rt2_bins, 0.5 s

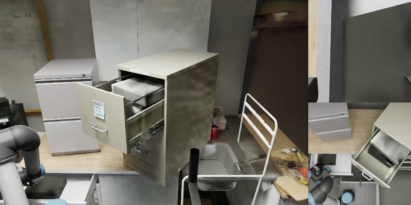R 410 318 42, 59 -34 -73, -78 0 -63, 76. Camera -794 -475 1121, 92 0 -40, 0 -100 0

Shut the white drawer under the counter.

0 47 150 124 110 94 106 148
